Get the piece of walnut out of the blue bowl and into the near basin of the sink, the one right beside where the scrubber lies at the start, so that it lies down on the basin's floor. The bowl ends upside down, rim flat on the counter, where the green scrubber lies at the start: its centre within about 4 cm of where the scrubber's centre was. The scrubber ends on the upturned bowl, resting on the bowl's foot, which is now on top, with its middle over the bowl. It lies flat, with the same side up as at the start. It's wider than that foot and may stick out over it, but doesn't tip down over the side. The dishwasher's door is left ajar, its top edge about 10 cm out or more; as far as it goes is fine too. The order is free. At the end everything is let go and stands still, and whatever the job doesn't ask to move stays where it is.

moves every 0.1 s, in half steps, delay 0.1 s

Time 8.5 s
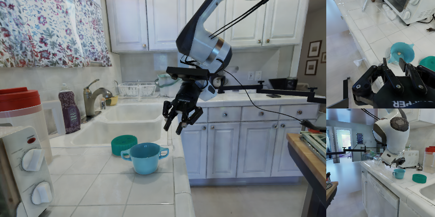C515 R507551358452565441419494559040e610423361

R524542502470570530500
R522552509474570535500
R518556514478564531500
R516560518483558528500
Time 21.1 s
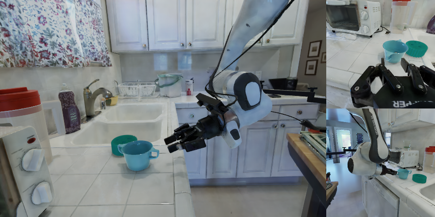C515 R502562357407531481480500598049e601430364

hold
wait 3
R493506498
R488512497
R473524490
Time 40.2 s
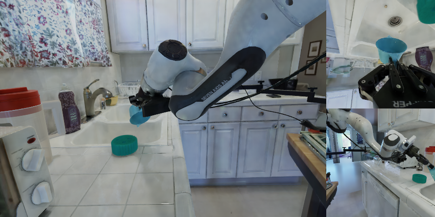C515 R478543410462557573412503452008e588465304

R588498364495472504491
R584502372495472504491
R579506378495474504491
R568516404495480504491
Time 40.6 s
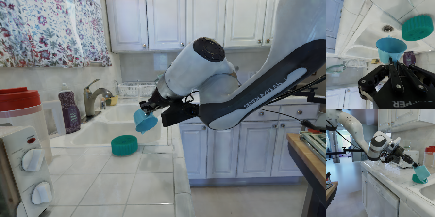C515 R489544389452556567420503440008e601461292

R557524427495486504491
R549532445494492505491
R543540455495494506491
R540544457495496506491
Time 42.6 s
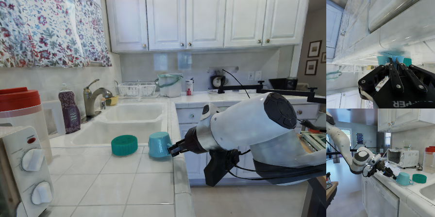C515 R506571368447555564424503435008e614478276

R509526488494500502491
R509524488494500502491
R510522490494500502491
R510522490493500500491
R510522490493500500491
R510522490493500500491
R510520490494500502491
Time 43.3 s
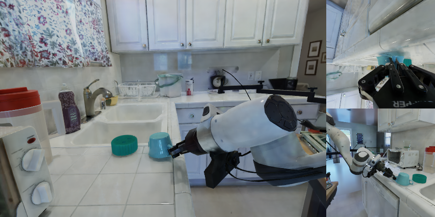C515 R506572368447555564424503435008e614479276

R508520491494500502491
R508520491
R508518491
R508518491
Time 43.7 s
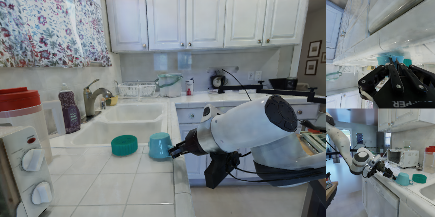C515 R506573367447555564424502435008e614479276

R508518491
R508518491494500499537
R508518491494500499537
R508516491494500499536
R499502496497500502527
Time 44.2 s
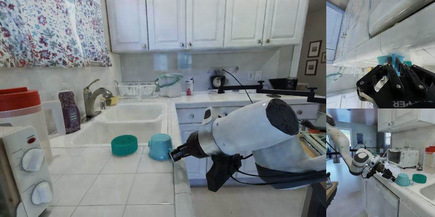C515 R508576366448557564424502436026e614479276

R493488500498500504518
R491484502498498504509
R492486503
R495488504
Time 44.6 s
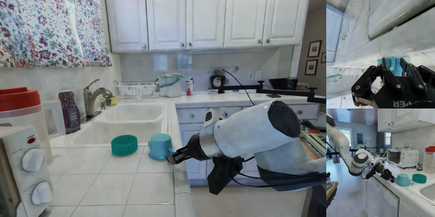C515 R508576366447557563424501435045e614479276

R498492501
R502496499
R503498498
R503500498
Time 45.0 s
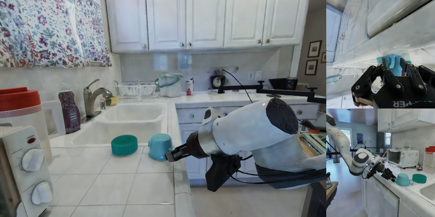C515 R507575366447557563424499436045e613479276

R504500499
R508494497
R509488496
R513466488500498497500
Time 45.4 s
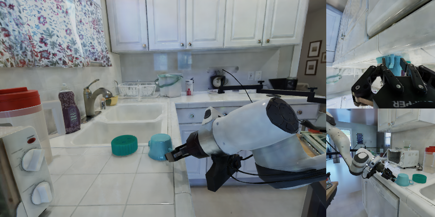C515 R507575366447557562424499435045e614478276

R517444482499496496500
R513416480494492489540
R511400482488486481540
R492404496482482473540
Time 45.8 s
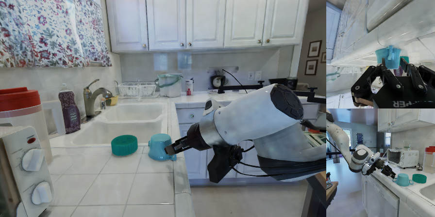C515 R506564365445558561426501432055e614467280

R475414506475478466532
R442446523470476463523
R415468537468474461514
R388484544468474464506
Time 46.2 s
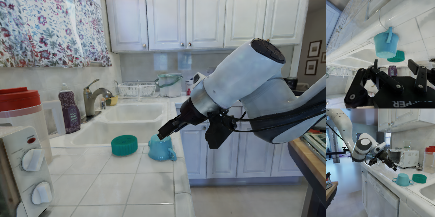C515 R502555368448569551434506425085e610448294

R373490541470474467500
R401490525478482477500
R404498519482482476500
R438516501489486478500
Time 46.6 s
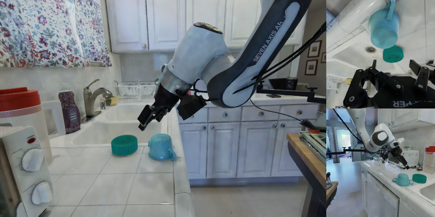C515 R484550378453582533445502417087e598434328

R426536505487482472500
R414552519487482470500
R400560533486480465500
R391574545486484468500
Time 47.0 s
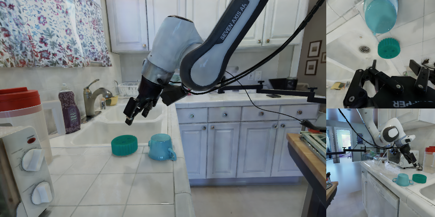C515 R472548382458588523454502411087e594435344

R386596541486486471500
R392616529487490472500
R398630517486490475500
R420624503489494478500
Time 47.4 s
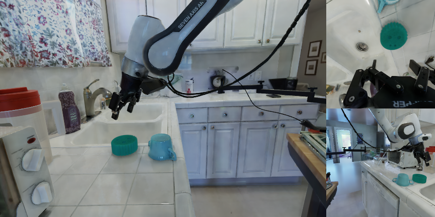C515 R459548391464592517461502408087e587443354

R440614493490496483500
R464600482491498484500
R484588475492500486500
R496580471492502486500
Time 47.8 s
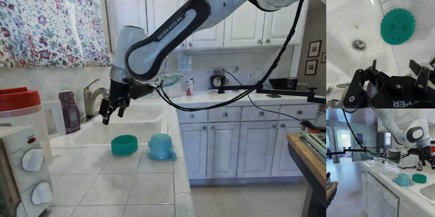C515 R450554395466593515464501407087e580454358

R506576471493502488500
R510576470492502486500
R513578470492502486500
R511574474496502488500
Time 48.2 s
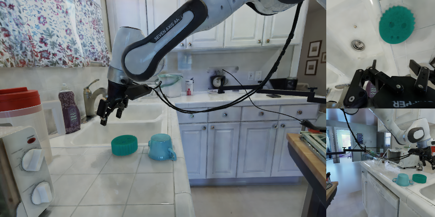C515 R449556393468594513464500407087e578458359

R508560484498502491500
R507542492
R505518496
hold
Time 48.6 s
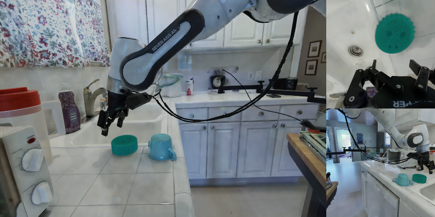C515 R449565391471595511464500407087e576462358

R503490500
R504490502
R506494501
R508496501
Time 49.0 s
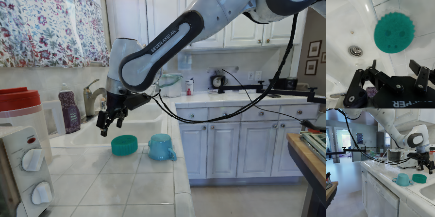C515 R449564391471595512463501407087e576462358

R507498500
R507498500
R507498500
R507498500
R507498500
R507498500
R506500498
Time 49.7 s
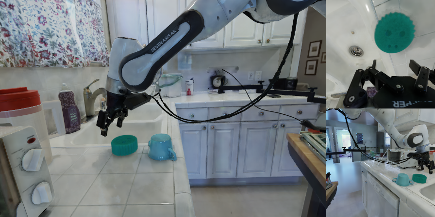C515 R449564391472595512463501407087e576462358

R504500499
hold
hold
hold
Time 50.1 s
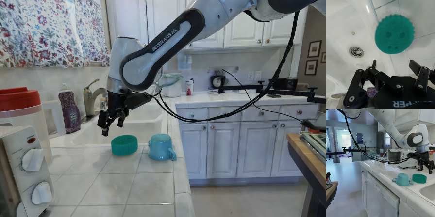C515 R450564391472595512463501407087e576461358

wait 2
R497510500
R497520500
R497542500
R496560498
R501562494
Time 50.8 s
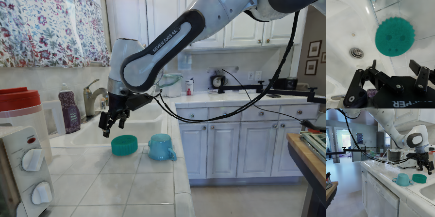C515 R452567391474596512463501407087e576461358

R506558491
R507542492499500506500
R507526492499500506500
R505512494499500506500
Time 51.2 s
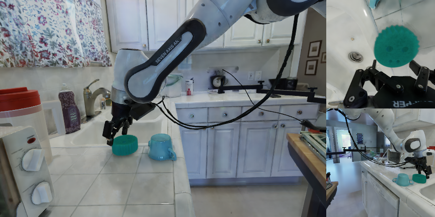C515 R454574389474596512463502407087e576463357

R505504494499500506500
R508500491
R510498490
R510496490
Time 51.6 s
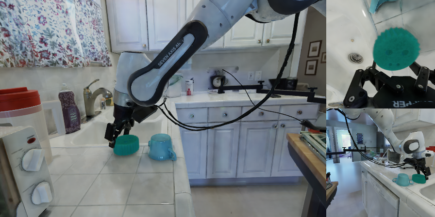C515 R456575389474596512463502407087e576461357

R510496490
R511496492499502506460
R510498493499502506460
R510498493499502506460
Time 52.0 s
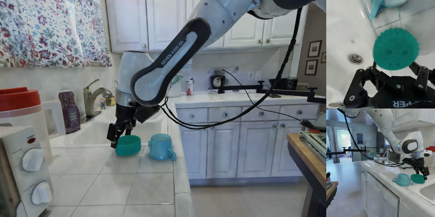C515 R458574388473596512463501407081e577459356

R510500493500502503460
R505500494500500503460
R502500496501500504460
hold
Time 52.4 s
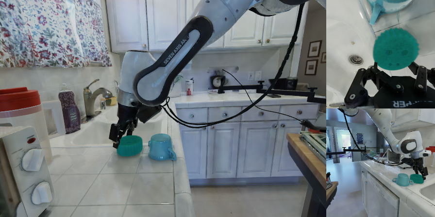C515 R460574387473596512463501407081e578458356

R496500501
R494500499
R493500500
R493500500
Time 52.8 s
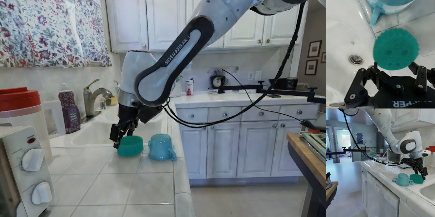C515 R460574387472595512463501407081e578457356

R496500501
hold
hold
hold
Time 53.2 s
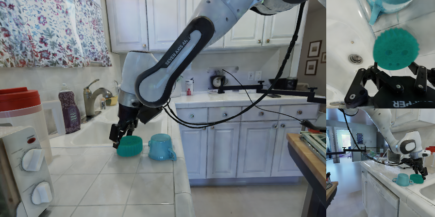C515 R459574387471595512463501407081e578457356

hold
R498490501
R498480501
R500454500
R500428500
R510406497
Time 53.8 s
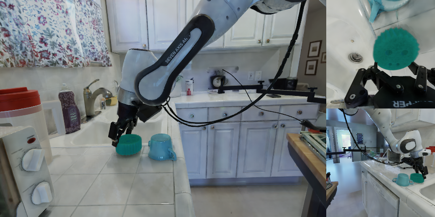C515 R458571387470595512463501407081e579456356

R524394495
R552410489497500492490
R575430483498500491490
R606460478498500491490
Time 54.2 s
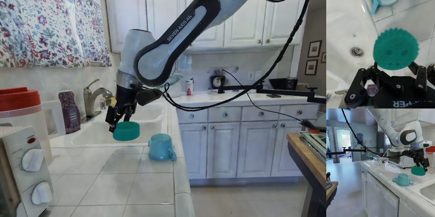C515 R460556386468594512463500407081e584446354

R627482472498500491490
R636492470500500493490
R636492470
R621498474
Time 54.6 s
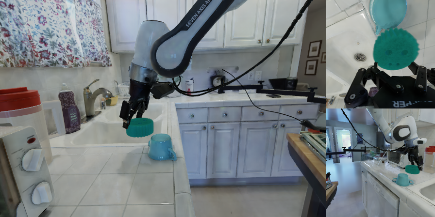C515 R476555383471595512462500408081e592436352

R603500477
R571508484
R544514492
R519512498
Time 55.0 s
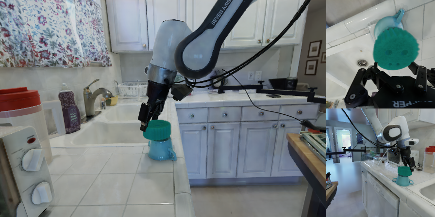C515 R489557380472595511462500408081e598430351

R506510501
R497502502
R492498503
R491498502503498500514
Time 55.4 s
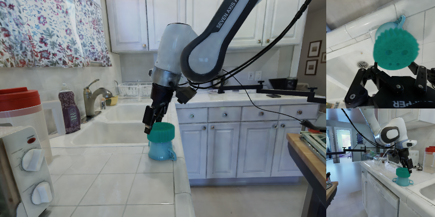C515 R490558380472595511462500408081e599430351

R491498502503498500507
R491498502503498500507
R492498503
R492498503
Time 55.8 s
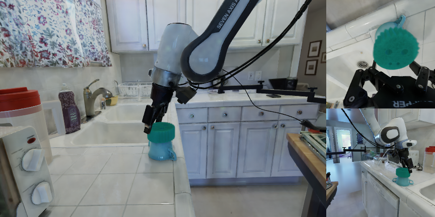C515 R490558380472595512462500407088e599430351

R494498502
R494498502
R494498502
R496500501
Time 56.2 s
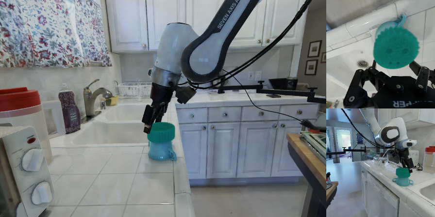C515 R490558380472595512463501407088e599430351

hold
hold
hold
hold
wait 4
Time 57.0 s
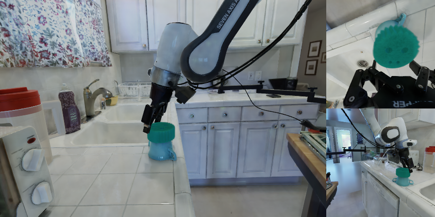C515 R489558380472595512463501407088e599430351

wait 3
R497498502
R494496502
R488478504
R486462505
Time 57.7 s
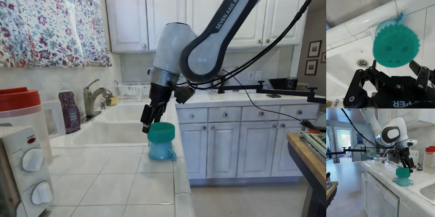C515 R488557380471595512463501407088e599430351

R502440496505492496500
R524422485511486494500
R570432457527468490500
R609448433541454484500
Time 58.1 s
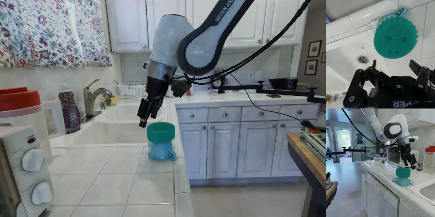C515 R487549380472594518469508405088e602427349

R650472410549442478500
R673490397552436476500
R676504398552434476500
R671514404550436477500
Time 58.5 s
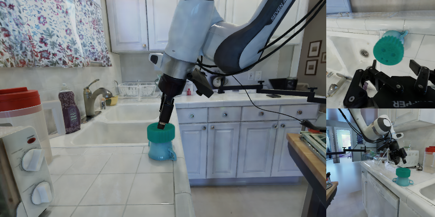C515 R504548368473589538503540408088e612421343

R647548416543444480500
R627580426537452482500
R603612440532458486500
R585636446530460487500
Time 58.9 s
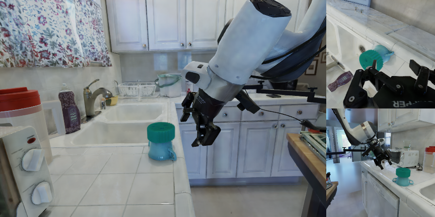C515 R522557356467581549531558424088e616419338

R560646463525458494500
R541652474523452498500
R522650489518446504500
R508650494513442508500e398596444
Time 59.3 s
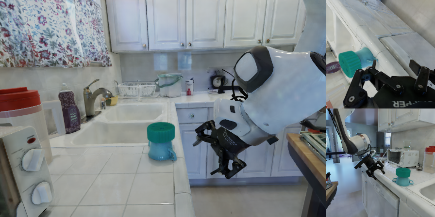C515 R529574353457574552545567441088e608425330

R502646499512442509500e399602459
R502646499510442507500
R506622498506456505500
R510598497504468502500
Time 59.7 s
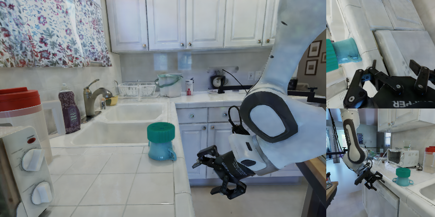C515 R528595354435565539556576466088e594440322

R512562493502482499500
R512536493498492497500
R512516493496498495500
R515508496
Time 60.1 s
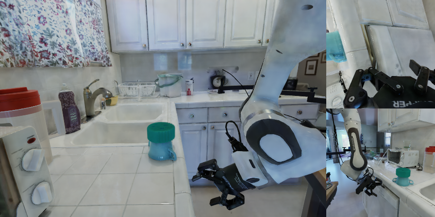C515 R527602354431564535557577472088e589447319

R519506498
R523508500498502494500
R521506502
R518502501
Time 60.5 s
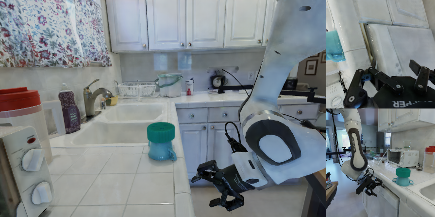C515 R527603353432564534557576471088e589448320

R516500501
R509496498
R503494498
R500492497
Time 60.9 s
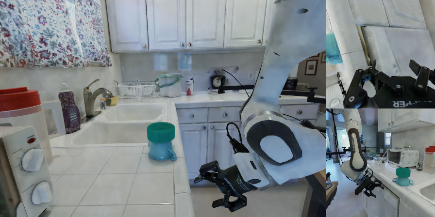C515 R529604354433565535558576470088e588447321

R499492498
R502494499
hold
hold
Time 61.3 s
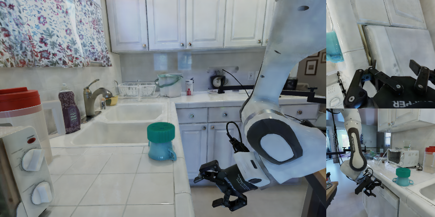C515 R529603353433565534559576471088e589447321

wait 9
R492506503
R487512502
R475522504
R464532502
R458538501
